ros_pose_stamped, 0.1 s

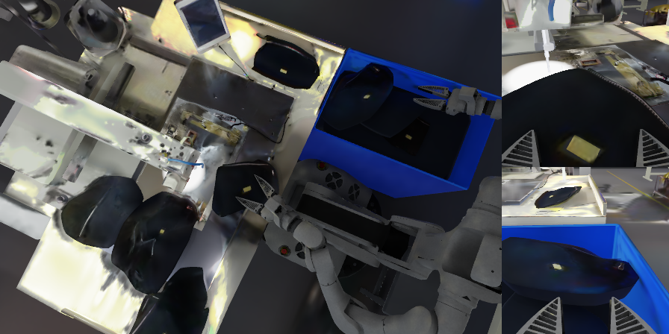R 201 -599 32, 89 0 -46, 0 -100 0, 47. L 684 63 83, 86 -23 -46, -26 -96 0, 98. Camera 617 174 1462, 7 -14 -99, -91 -42 0
right_pose: {position: {x: 0.2013, y: -0.5986, z: 0.0325}, orientation: {x: 0.853, y: -0.001, z: 0.522, w: 0.000}}
right_gripper: {position: 0.0468}
left_pose: {position: {x: 0.6842, y: 0.0629, z: 0.0832}, orientation: {x: 0.848, y: -0.114, z: 0.514, w: 0.069}}
left_gripper: {position: 0.0983}

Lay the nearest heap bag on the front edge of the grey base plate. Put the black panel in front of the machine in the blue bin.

right_pose: {position: {x: 0.2013, y: -0.5986, z: 0.0324}, orientation: {x: 0.853, y: -0.001, z: 0.522, w: 0.000}}
right_gripper: {position: 0.0481}
left_pose: {position: {x: 0.6826, y: 0.0595, z: 0.0757}, orientation: {x: 0.848, y: -0.112, z: 0.513, w: 0.069}}
left_gripper: {position: 0.0596}
